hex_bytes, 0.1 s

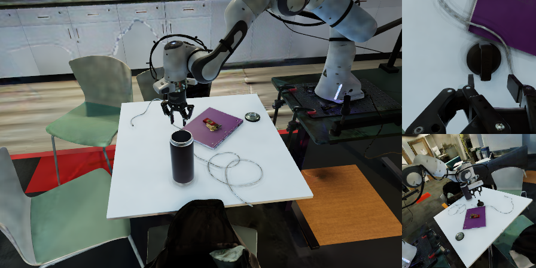R -97 744 1037, 0 100 0, 96 0 -29, 50. Camera 860, 0 61 79, 100 0 0

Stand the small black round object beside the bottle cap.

8017FD8288008008006E0
